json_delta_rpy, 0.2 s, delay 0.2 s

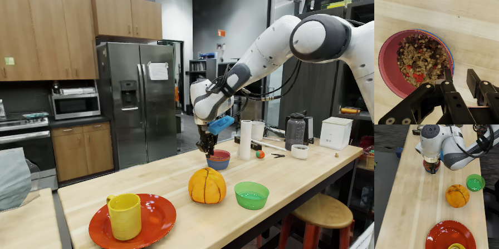R 652 7 84, 2 -21 -98, -17 96 -21, 26. Camera -49 645 463, 78 -57 -24, -59 -81 -2

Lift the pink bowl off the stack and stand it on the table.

{"arm": {"position": {"x": -0.1, "y": -0.7, "z": -1.9}, "grip": 0.31}}
